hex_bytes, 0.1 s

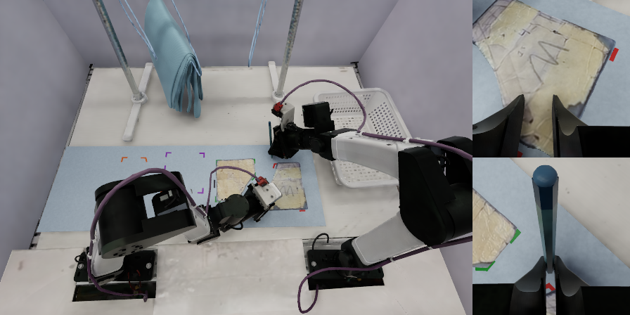R 133 646 351, -63 68 38, 68 26 68, 7. L 125 669 198, 82 26 50, 52 0 -85, 24. Camera 692, 2 90 44, 100 -3 0

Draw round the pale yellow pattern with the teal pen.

800800800800800800FFF7FE7F97E8800800800BCE
